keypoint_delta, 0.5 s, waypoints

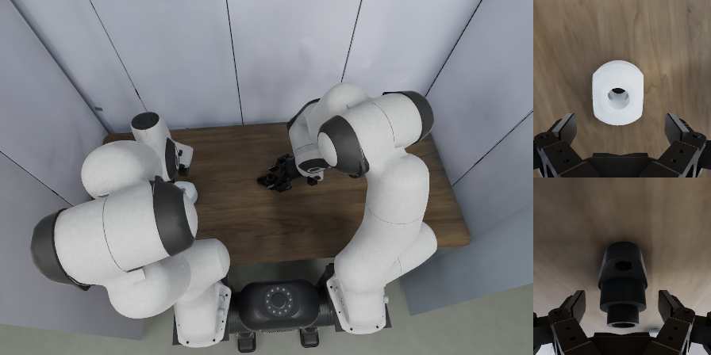R 2 1077 587, -70 71 5, -7 0 -100, 70. L -326 965 518, -3 100 0, -10 0 -99, 85. Camera 1110, -1 88 48, 100 2 0

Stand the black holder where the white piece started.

R502495499499499496499500505 L503501501504501496506501504
